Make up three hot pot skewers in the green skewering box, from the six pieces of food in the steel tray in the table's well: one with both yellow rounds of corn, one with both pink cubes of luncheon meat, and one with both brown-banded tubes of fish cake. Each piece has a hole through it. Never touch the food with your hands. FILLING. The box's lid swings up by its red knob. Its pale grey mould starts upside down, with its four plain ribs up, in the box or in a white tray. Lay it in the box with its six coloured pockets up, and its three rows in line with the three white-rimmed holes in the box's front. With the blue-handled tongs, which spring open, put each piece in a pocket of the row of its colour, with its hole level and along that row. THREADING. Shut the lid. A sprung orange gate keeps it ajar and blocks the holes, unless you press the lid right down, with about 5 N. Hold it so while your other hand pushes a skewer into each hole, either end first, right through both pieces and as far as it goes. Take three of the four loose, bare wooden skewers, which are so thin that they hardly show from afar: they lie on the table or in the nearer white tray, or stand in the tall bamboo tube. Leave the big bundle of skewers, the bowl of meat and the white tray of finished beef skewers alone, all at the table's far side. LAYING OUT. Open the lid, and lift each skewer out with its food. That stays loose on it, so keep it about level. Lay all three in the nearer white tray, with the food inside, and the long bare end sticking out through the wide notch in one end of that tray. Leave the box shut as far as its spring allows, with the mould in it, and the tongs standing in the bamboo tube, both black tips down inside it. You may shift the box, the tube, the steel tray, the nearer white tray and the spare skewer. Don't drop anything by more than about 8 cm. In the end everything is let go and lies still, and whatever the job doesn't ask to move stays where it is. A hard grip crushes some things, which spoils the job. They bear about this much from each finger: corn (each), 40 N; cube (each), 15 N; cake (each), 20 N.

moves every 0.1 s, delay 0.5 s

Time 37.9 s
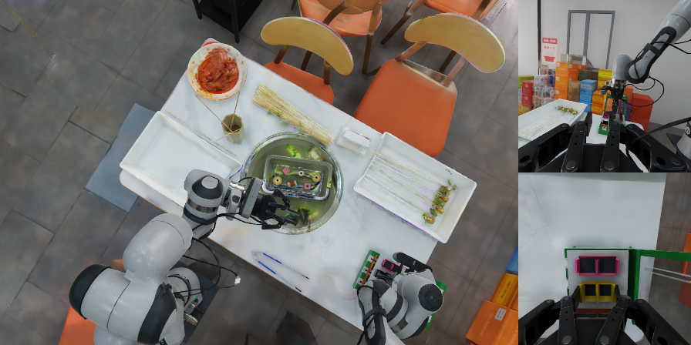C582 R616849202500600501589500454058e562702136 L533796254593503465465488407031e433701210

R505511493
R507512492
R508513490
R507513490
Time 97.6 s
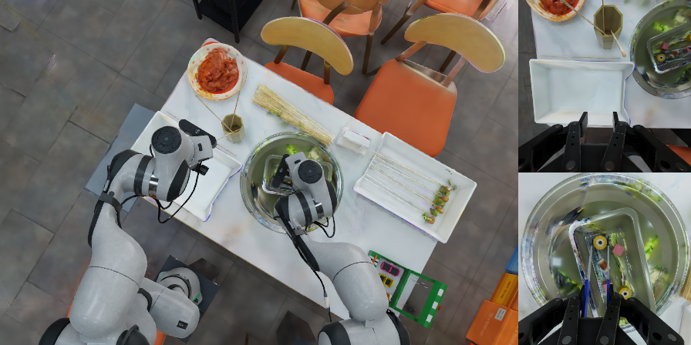C582 R540851287500600500538500592040e564730183 L449801298500600500585500448046e421700186

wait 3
R499492498
R500485499
R499473499
R499464499
R498463499
R498466499
R498478500
R498490500
R497498500499499503500
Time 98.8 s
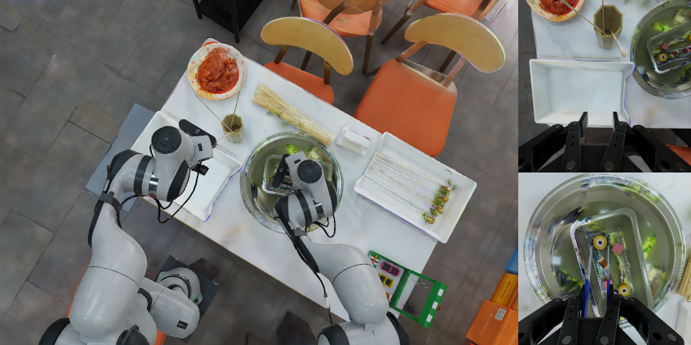C582 R540847287502600500538500592040e563728181 L449801298500600500585500448046e421700186

R497502501499499503500
R497503501499499503500
R497502502499499503500
R497502502499499503500
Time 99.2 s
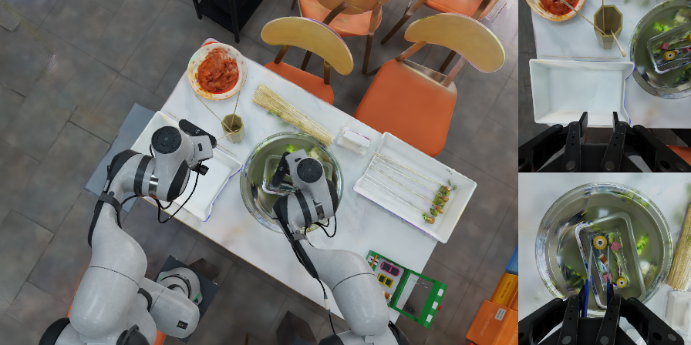C582 R540837287503600500539498592040e562724178 L449801298500600500585500448046e421700186

R498502502500499503500
R499502503
R499502503
R498502503
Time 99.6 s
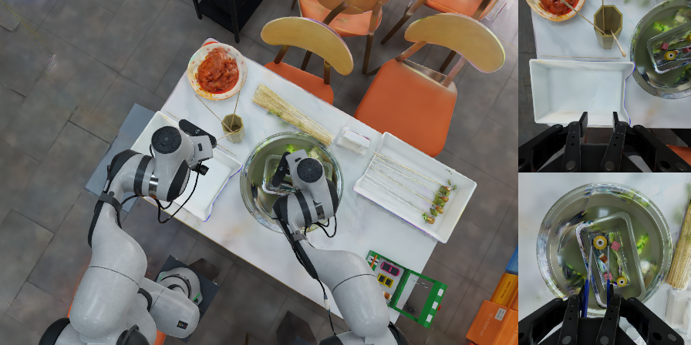C582 R540837286503600500540499592040e562724178 L449801298500600500585500448046e421700186

R498502503
R498501504
R499500504
R500499503
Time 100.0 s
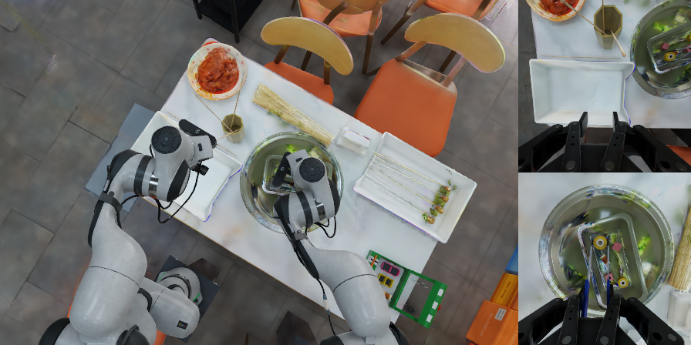C582 R540837286501600499539500592040e563724178 L449801298500600500585500448046e421700186

R500499502
hold
hold
hold
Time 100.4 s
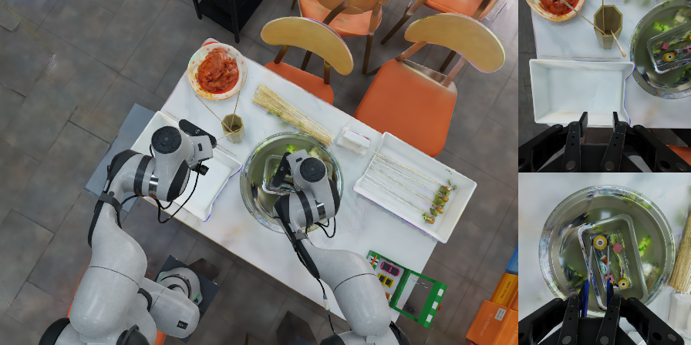C582 R540838286500600499539501592040e563724178 L449801298500600500585500448046e421700186

hold
R503493496499500497500
R506485492498500495500
R514469483495500491500
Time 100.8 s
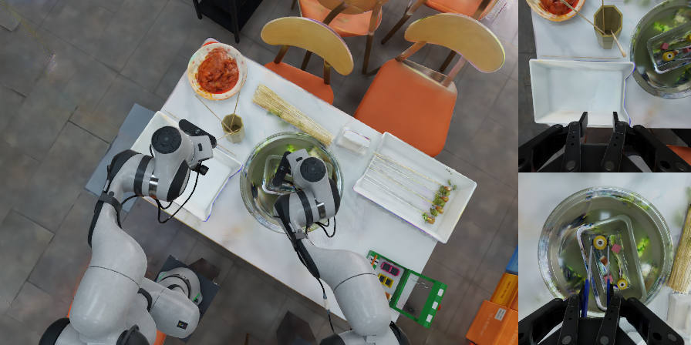C582 R540837287500600500539500592040e563724178 L449801298500600500585500448046e421700186

R521453474494500486500
R528438466492500481500
R532430460492500478500
R538431454491501474500
R543436451491501471500
R549446446490502468500
R552454443490503466500
